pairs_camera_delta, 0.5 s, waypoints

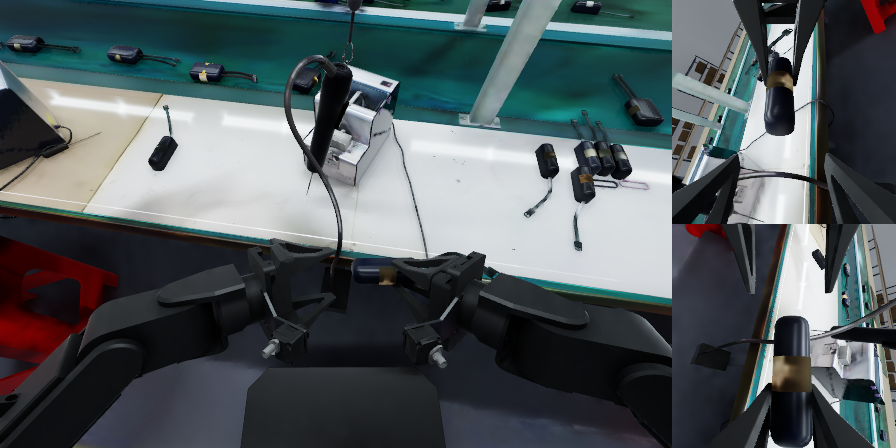R 86 66 395, -68 -25 69, -1 -94 -35, 27. L -14 69 397, 86 -19 48, 1 94 35, 66. Base. Camera 533, 0 -50 -87

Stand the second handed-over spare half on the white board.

R: position x=-3 y=-2 z=-5 rotation rx=+0.5 ry=-0.6 rz=+0.2 grip=-13 | L: position x=+0 y=-1 z=-1 rotation rx=+0.3 ry=+0.1 rz=+0.0 grip=+1 | base forward=+0 left=+0 turn_left=+0.0
